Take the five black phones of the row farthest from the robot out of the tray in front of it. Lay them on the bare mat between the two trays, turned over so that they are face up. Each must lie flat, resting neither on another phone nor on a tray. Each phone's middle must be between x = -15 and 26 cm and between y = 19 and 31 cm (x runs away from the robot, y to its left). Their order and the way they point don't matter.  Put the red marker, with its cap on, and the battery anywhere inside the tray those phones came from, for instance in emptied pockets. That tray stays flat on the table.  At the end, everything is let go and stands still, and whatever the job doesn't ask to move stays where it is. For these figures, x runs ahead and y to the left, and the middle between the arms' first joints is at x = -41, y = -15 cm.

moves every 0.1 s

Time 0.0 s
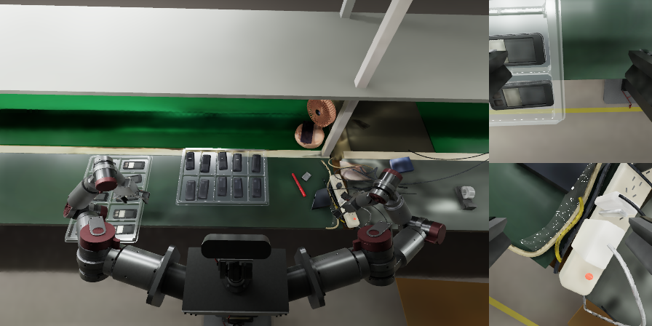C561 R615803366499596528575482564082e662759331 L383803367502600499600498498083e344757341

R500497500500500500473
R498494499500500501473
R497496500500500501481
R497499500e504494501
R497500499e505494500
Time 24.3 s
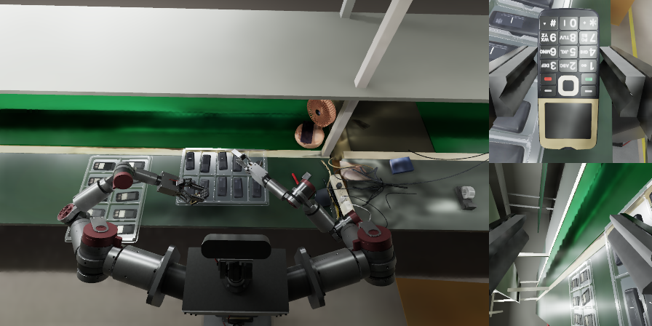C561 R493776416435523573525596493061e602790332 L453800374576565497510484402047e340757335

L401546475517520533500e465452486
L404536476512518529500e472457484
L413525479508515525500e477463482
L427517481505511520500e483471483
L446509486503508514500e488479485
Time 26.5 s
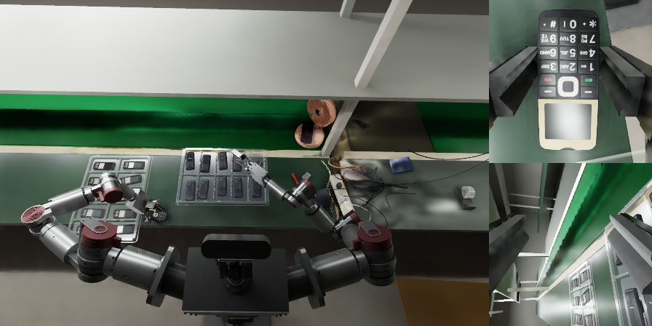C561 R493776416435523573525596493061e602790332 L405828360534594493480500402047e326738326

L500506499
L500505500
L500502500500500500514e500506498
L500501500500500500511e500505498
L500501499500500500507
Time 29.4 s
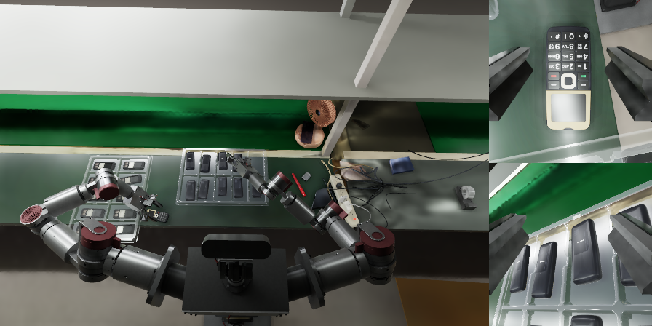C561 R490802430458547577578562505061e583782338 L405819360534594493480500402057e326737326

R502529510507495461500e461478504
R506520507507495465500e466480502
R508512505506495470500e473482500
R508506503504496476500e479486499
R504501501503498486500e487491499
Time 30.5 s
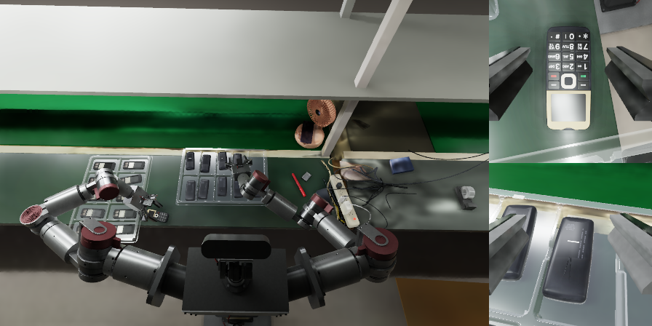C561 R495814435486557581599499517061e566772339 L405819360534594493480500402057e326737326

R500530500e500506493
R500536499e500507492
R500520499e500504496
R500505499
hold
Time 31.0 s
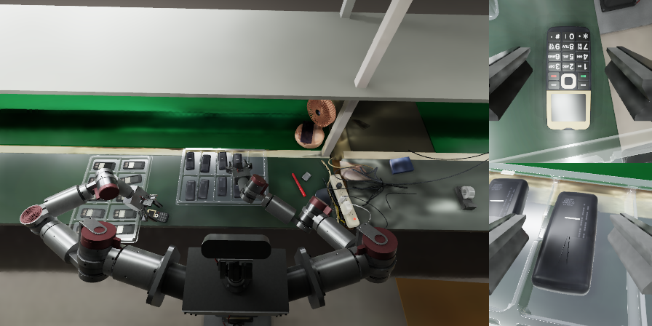C561 R496824435487557581599499517061e566774337 L405819360534594493480500402057e326737326

hold
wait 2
R505501498500500500493
R510503495500500500493
R510505496500501500495
R506506499
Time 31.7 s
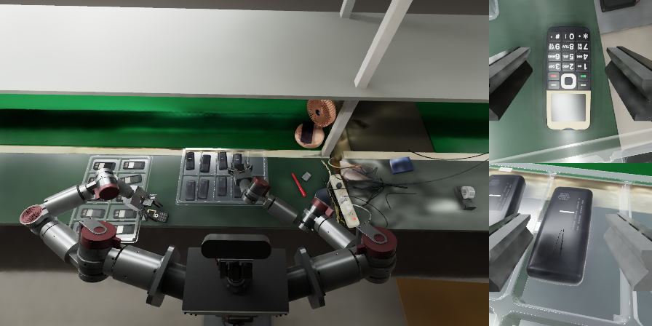C561 R497824433486557581599500517056e568776336 L405819360534594493480500402057e326737326

R502507500
R501508500
R500508500
R500505500
hold
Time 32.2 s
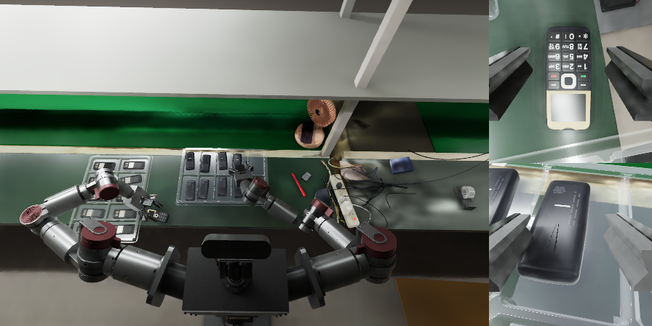C561 R498827434487557581599500516056e569777336 L405819360534594493480500402057e326737326

R501500499
R502500499
R504500499500500500491
R504500499500500500491
R505500499500500500489
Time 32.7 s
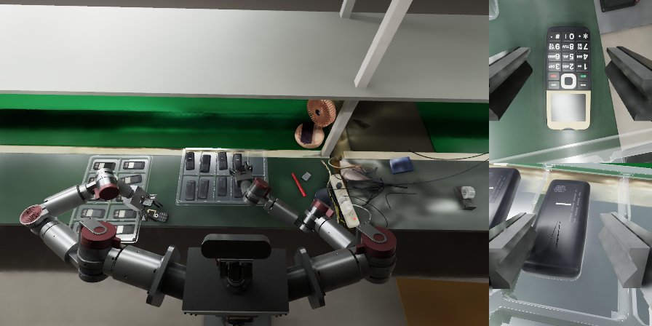C561 R498826433486556581599500517048e569777335 L405819360534594493480500402057e326737326

R506500499500500500494
R506500499500500500491
R505500499500500500493
R506500499500500500490
R506500500500500500493
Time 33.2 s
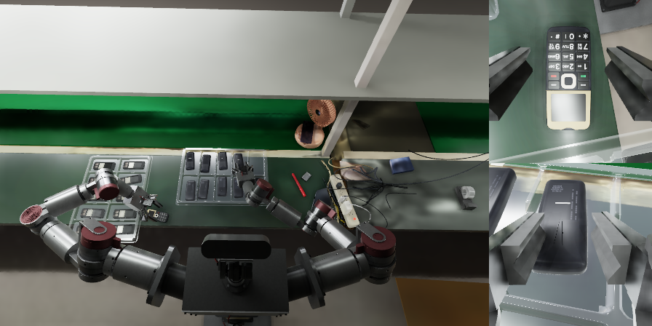C561 R500826432485556582598500518035e572779335 L405819360534594493480500402057e326737326

R504500500
R502498500
R501493500
R501488500
R501491501
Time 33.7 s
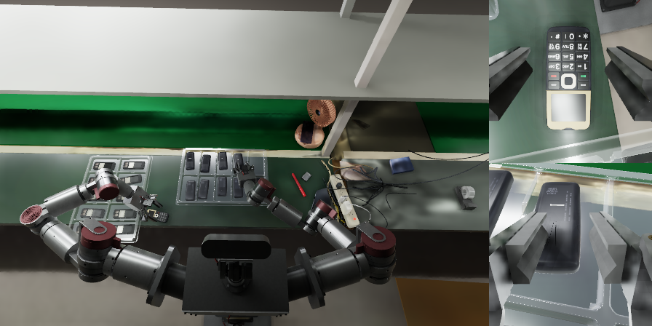C561 R502824432486557581598499517033e573780335 L405819360534594493480500402057e326737326

R497491502500500500524
R492490503500500500524
R491489503500500500516
R493492501
R497496500
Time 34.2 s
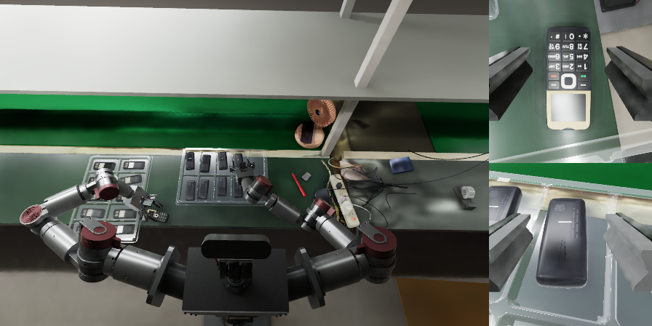C561 R499820433486557581599499517056e570777337 L405819360534594493480500402057e326737326

hold
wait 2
R500504500e499500499
R500511500e499502497
R500512500e499502497
R500507500e499501499
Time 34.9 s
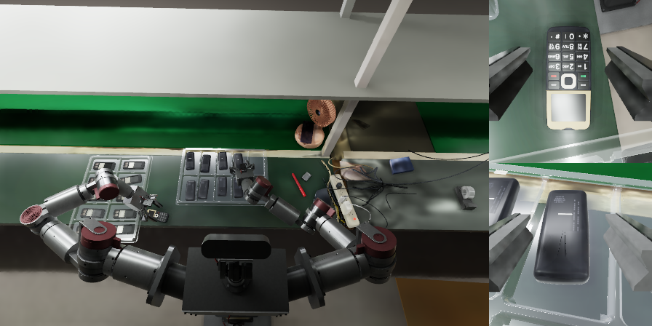C561 R499823433486557581599499517056e570777336 L405819360534594493480500402057e326737326

hold
hold
hold
hold
R500501506500500500491
R500503511500500500491
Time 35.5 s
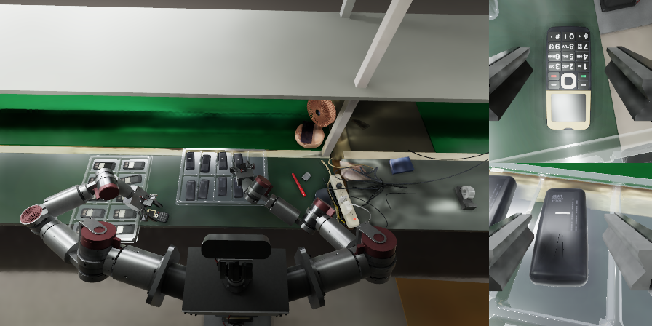C561 R500824434487557581599499517054e570777336 L405819360534594493480500402057e326737326

R499501509500500500493
R499502504
R499505501
R500507500
R500507500
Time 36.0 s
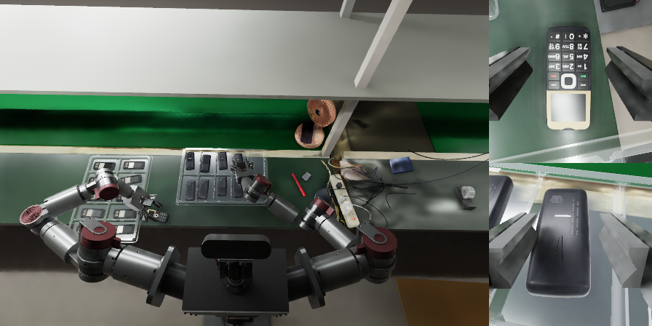C561 R499826437486557581599500517048e569776337 L405819360534594493480500402057e326737326

R500504500
hold
R501501499
R502501499
R504500499500500500491
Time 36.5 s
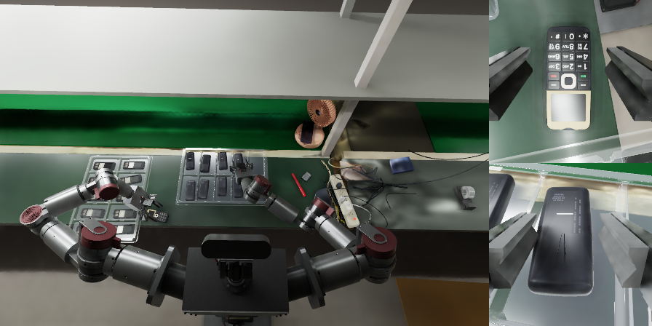C561 R499826436486557581598500517046e569776337 L405819360534594493480500402057e326737326

R506500499500500500491
R507501500500501500488e503506495
R507500500500501500493e503505495
R505500499500500500495
R503499500
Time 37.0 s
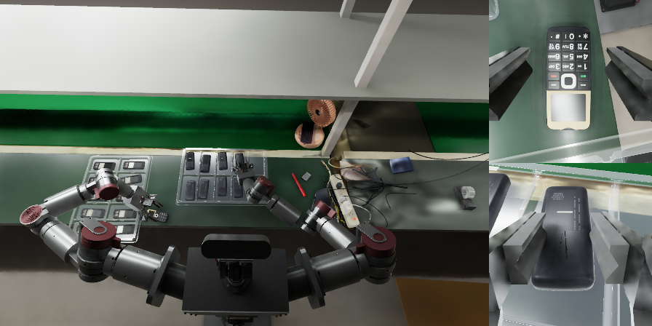C561 R501826436486556581598500517035e571778336 L405819360534594493480500402057e326737326

R502493500
R501487500
R500491501
R496492502500500500522
R493490502500500500522
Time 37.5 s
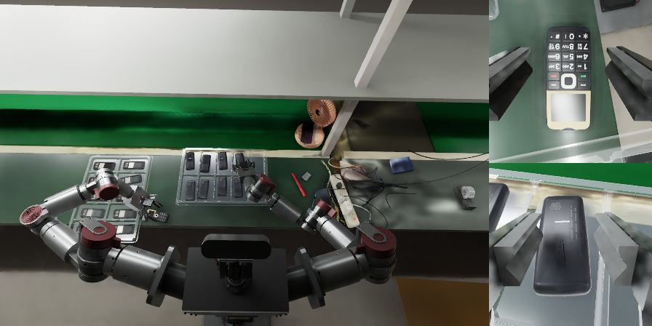C561 R501822436487557581599499517047e571777336 L405819360534594493480500402057e326737326

R491488503500500500515
R494493501
R498496501
hold
hold
R500504500e500501499
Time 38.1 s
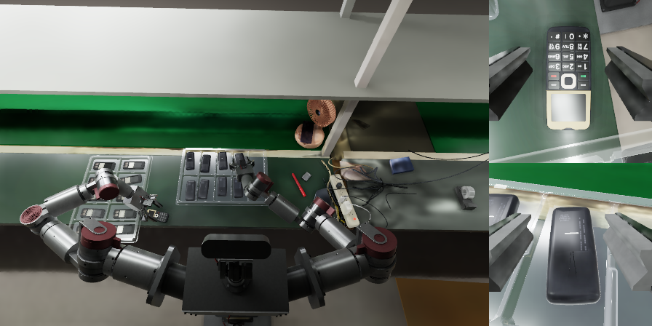C561 R499820437487557581599499517055e569775337 L405819360534594493480500402057e326737326

R500512500e500502497
R500514500e500502497
R500507499e500501498
hold
hold
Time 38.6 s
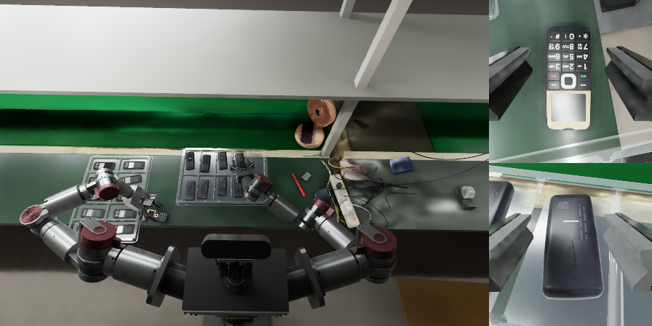C561 R499824437487557581599499517055e569776337 L405819360534594493480500402057e326737326

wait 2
R500501506500500500496
R500502512
R499500510
R499501504
R499505501
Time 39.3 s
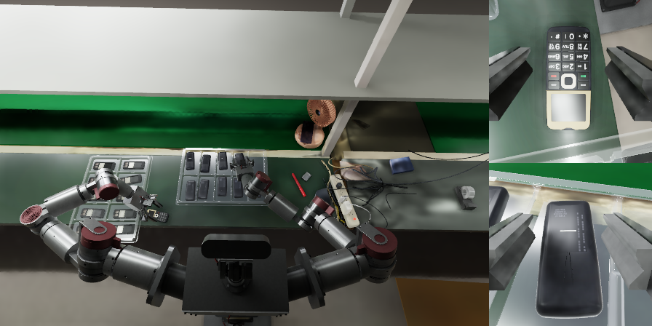C561 R499825440487557581599499517052e568774338 L405819360534594493480500402057e326737326

R500507500
R500506500
R500506500
R500506500
R500505500
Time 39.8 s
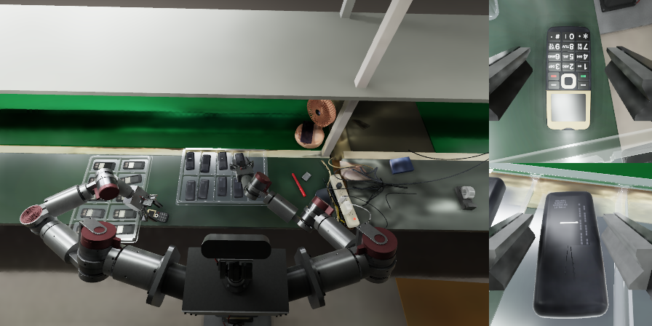C561 R499828440487557581599499517052e567774337 L405819360534594493480500402057e326737326

R500504499
R500502499
R500502500
R499501500500500500495
R500500500500500500495
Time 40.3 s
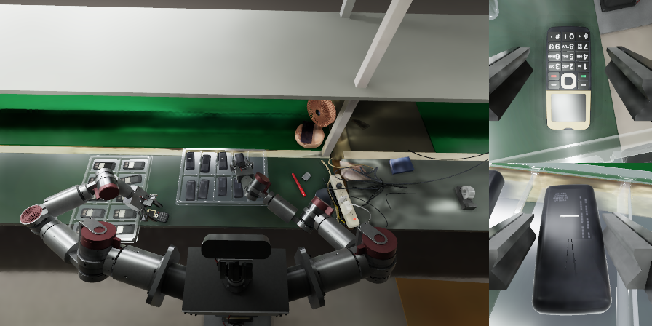C561 R499829440486557581599499517050e567774337 L405819360534594493480500402057e326737326

R500500500500500500489
R500500500500500500489e498501496
R500500500500500500489
R500501499500500501495
R500500500500500500495
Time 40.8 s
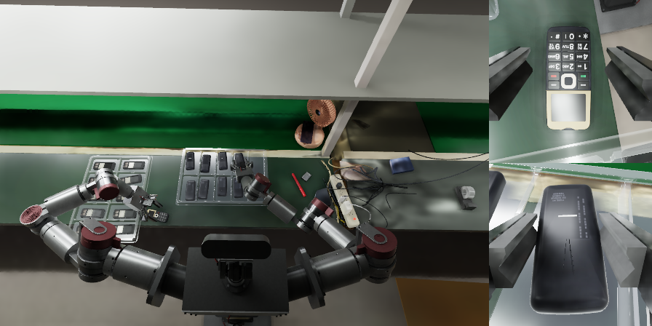C561 R499829440486557581599500517047e567775336 L405819360534594493480500402057e326737326

R500496501500500500495
R500491501500500500505
R501489500
R501487500
R500487501
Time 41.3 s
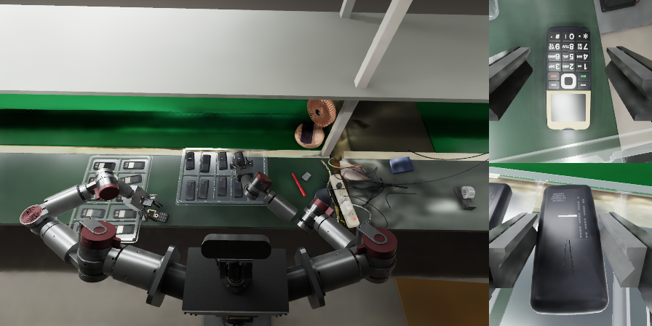C561 R499825440486557581598499517047e567775337 L405819360534594493480500402057e326737326

R500487501
R501486501
R501486501
R501492501
R501497501
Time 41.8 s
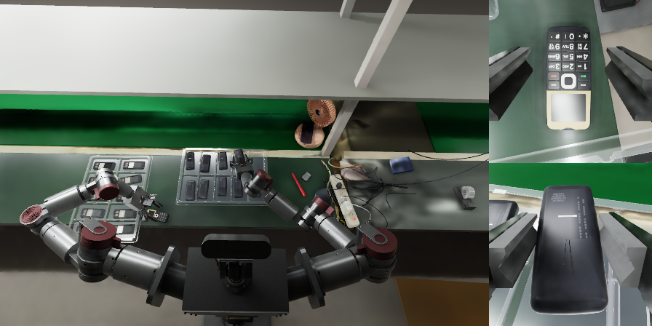C561 R499819440486557581598499517047e567774338 L405819360534594493480500402057e326737326

hold
hold
R499499500500501503500e502502499
R493496497498502511500e507506498
R488492492496503520500e514512497
R486485489495504529500e522517496
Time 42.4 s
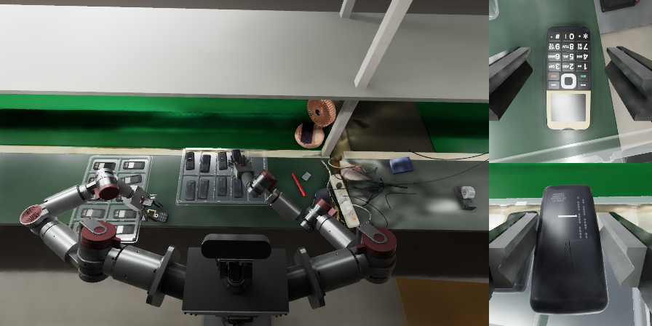C561 R494816437476556579597522514047e571777337 L405819360534594493480500402057e326737326

R487477487493505535500e527520494
R491468485492505538500e531521492
R497458482492505539500e533522489
R503452479492504538500e535521487
R508450477493503536500e535519486
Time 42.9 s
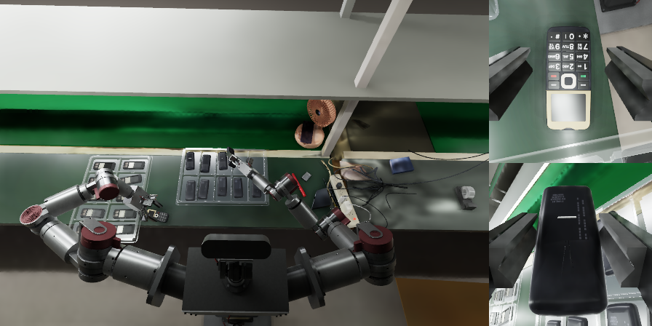C561 R489794426447539575558581499047e587787332 L405819360534594493480500402057e326737326

R512451475494501532500e533516485
R513457476495500525500e528513486
R512467480496500518500e521509489
R509480488498500511500e513505493
R506492497500500504500e506502496
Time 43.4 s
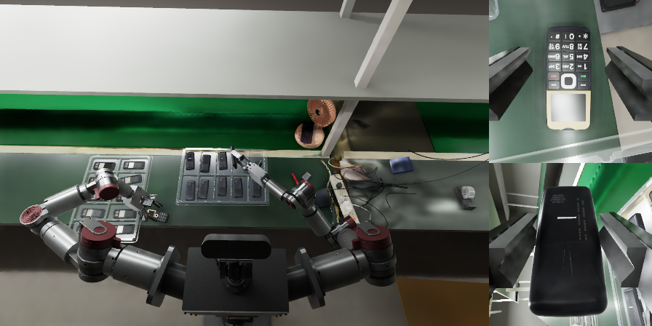C561 R492777416435523572526596493047e598792327 L405819360534594493480500402057e326737326

R503499501
R502499502
R502499502
R502499502
R502499502
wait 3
L509499500499499497500e501503502
L535495500496495490500e505510506
L568488500491490481500e511520512
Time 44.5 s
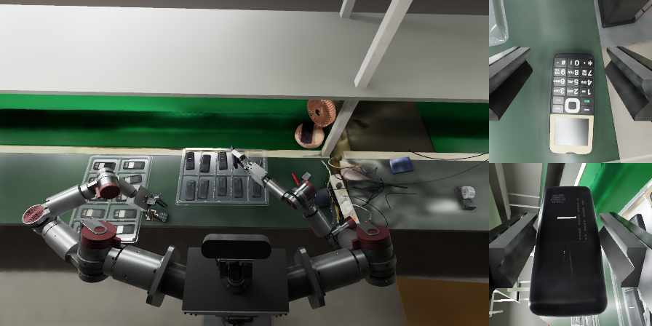C561 R493776416435523573526596493047e598792327 L411818360540591493483499401057e327738327

L595475503485485472500e517530516
L612458507479480465500e523538516
L617440515473476460500e528545514
L610426528467473457500e534550509
L593420544460471457500e539552504
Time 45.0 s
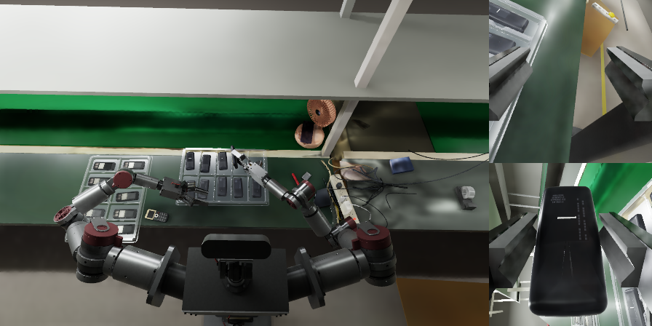C561 R493776416435522573526596493047e598792327 L470788371593536493513451414057e341760333

L569425560455471458500e543552498
L544441573453471460500e544549491
L522465578452473464500e543544486
L506490573454477469500e540537483
L497509561461481474500e534529483
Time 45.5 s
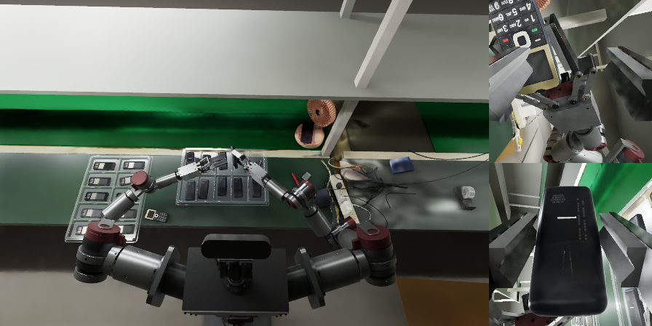C561 R493776416435522573526596493047e598792327 L485768409591484537489402484057e361782329

L494518544470486481500e526520486
L496516524481492489500e515512490
L499507508493497496500e506505496
hold
hold
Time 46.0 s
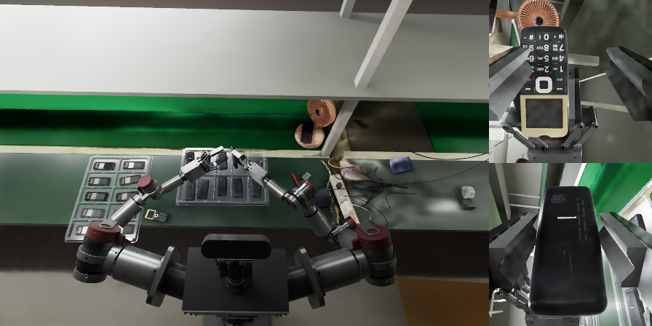C561 R493776416435522573526596493047e598792327 L484773418585481550476403505057e367787325

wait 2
L503505502
L506510503
L508511503
L508511503
L507508502
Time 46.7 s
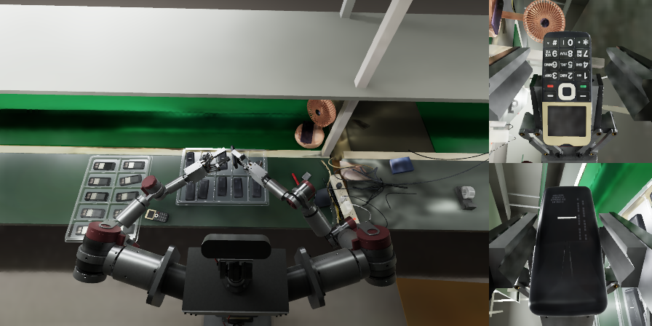C561 R493776416435522573526596493047e598792327 L486778420584482550476403506057e372789325

L508502503
L510498505
L507497504
L507497504
L508498504
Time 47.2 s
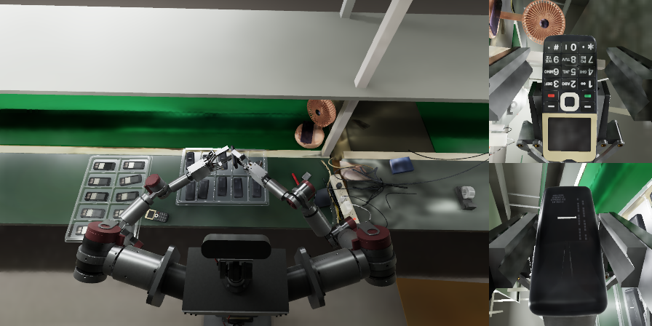C561 R493776416435522573526596493047e598792327 L489778422584482551475403506057e376789327

L507498503
L505498503
L504498503
L503499501501500500495
L501499500501500500495
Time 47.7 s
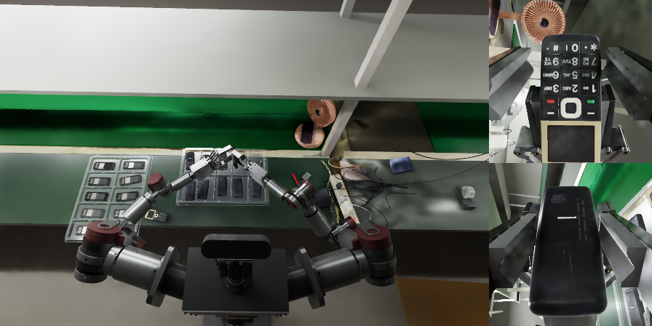C561 R493776416435522573526596493047e598792327 L492778423584482550476403505056e378789328

L500500500500500500489
L500500500500500500489
L500500500500500500489
L500500500500500500489
L500500500500500500495
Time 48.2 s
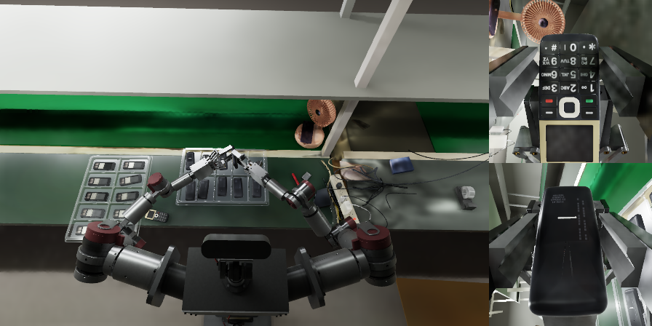C561 R493777416435523573526596493047e598792327 L492777423584481550476403505047e378789328

L500500500500500500495
R500500500500500500516 L500500500500500500495
R500500500500500500516 L500500500500500500505
R500500500500500500512
hold
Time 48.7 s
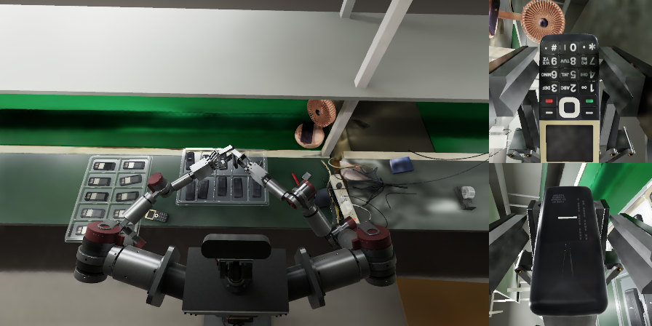C561 R493776416435523573526596493061e598792327 L492777423584481550476403505047e378789328

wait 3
L498500499
L495501497
L495501497
L495502497
L497501498
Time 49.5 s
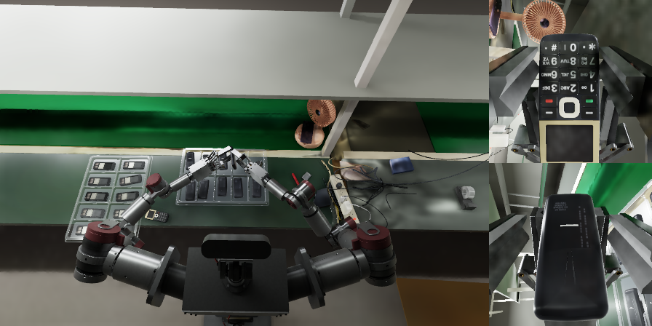C561 R493776416435523573526596493061e598792327 L490778422584482550476403505047e377789327

L497500499
L497499498
L496500498
L497500498
L497500498
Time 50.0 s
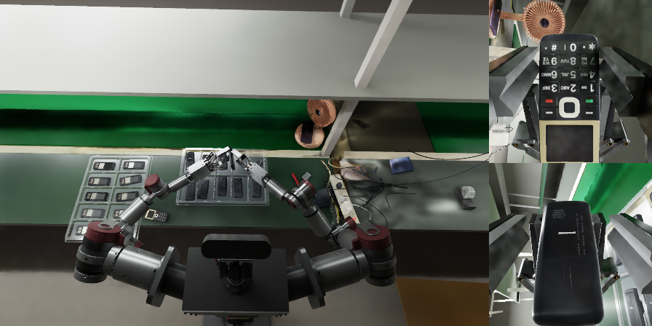C561 R493776416435523573526596493061e598792327 L489778421584482550476403505047e375789326

L497500499
hold
L499499500
L499498499
L499497499
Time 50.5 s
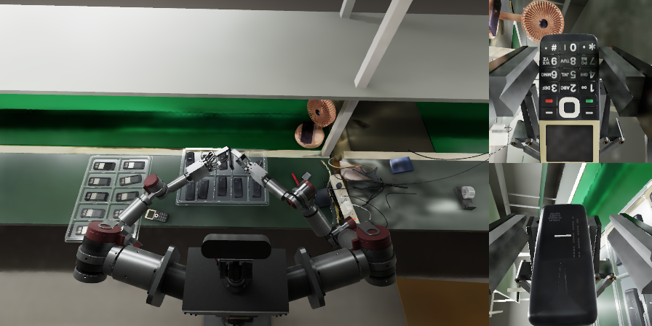C561 R493776416435523573526596493061e598792327 L488777421584481551476403505047e374789326

L499497500
L499498500
L499498499
L499498499
L499498500
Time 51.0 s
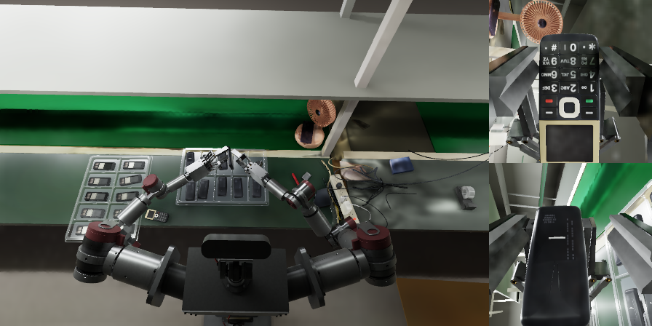C561 R493776416435523573526596493061e598792327 L487776421584481551476403505047e373789326

L499498500
L500497499
L500499500
L500500500
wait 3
L499498499501500501500e497498501
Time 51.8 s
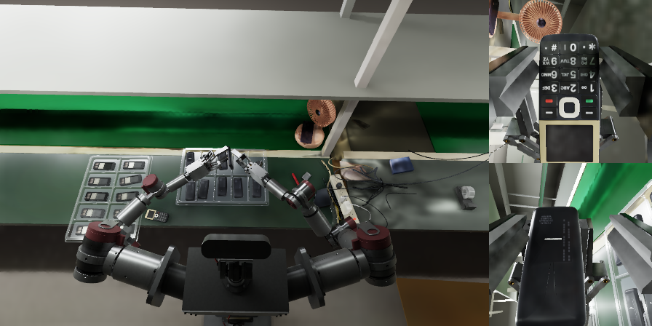C561 R493776416435523573526596493061e598792327 L487775420584482551476403505047e372788326

L496492496506501503500e494497502
L492485491514503506500e490496503
L488480486520505508500e487494503
L484478482525506511500e483492504
L481479476530506514500e480490504
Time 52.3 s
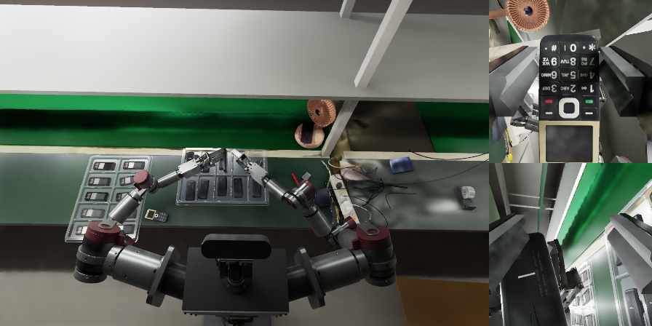C561 R493776416435523573526596493061e598792327 L482767413591480537489404474047e366785328

L478484471534507516500e477488503
L474492468535508519500e475486503
L470500468536509521500e474484503
L465510468538510523500e474483502
L458519471537511525500e474482501
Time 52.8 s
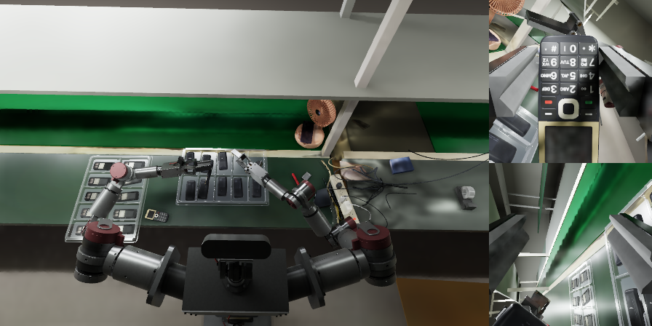C561 R493776416435523573526596493061e598792327 L467767396599500511509443418047e353778329

L452527475535510527500e474481499
L445531480533510528500e475481497
L439534485530510528500e477481497
L435532491526509527500e478481497
L434529494522508526500e481482496
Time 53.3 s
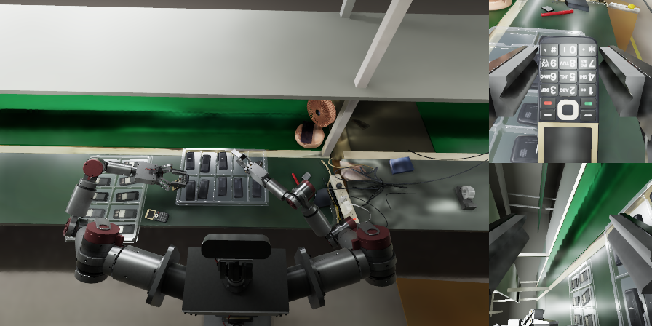C561 R493776416435523573526596493061e598792327 L437783386590544504504500400047e341769327

L436524497519507524500e483484496
L441518498515506521500e486486497
L450513498510505518500e489488497
L462508499507503513500e492491498
L477504501505501507500e495495497
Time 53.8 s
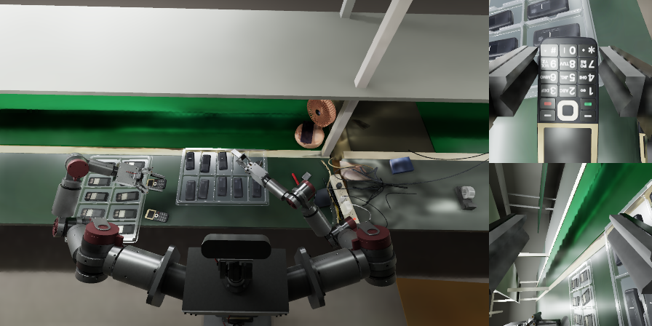C561 R493776416435523573526596493061e598792327 L412790385573568508491521403047e335763326

L491501501502500503500e498498498
hold
hold
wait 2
L500507499499501501500e503503502
L500523495498504506500e512509508
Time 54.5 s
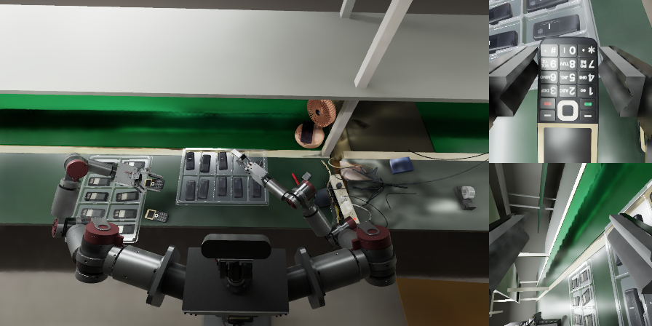C561 R493776416435523573526596493061e598792327 L410793385570571508489521403047e337763327

L501540491496506512500e523516517
L502549489495509516500e533520523
L501550488494510519500e540520526
L500544489495510520500e543517525
L500533491497510518500e541514522
